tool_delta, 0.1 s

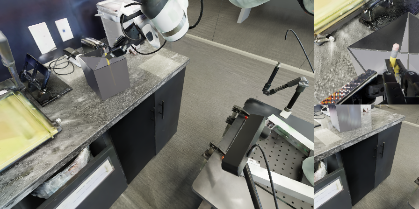R -192 352 610, -81 57 -14, -12 8 99, 7. Camera 909, 0 72 69, 100 0 0

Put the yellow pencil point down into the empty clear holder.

R499498503502503497493
